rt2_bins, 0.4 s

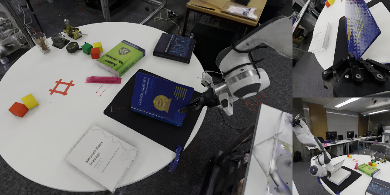R 495 -15 90, 68 44 -59, 7 -83 -55, 4. Camera 426 440 765, 29 -52 -80, -87 -49 0

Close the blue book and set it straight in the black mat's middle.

0 128 135 127 135 128 116 255
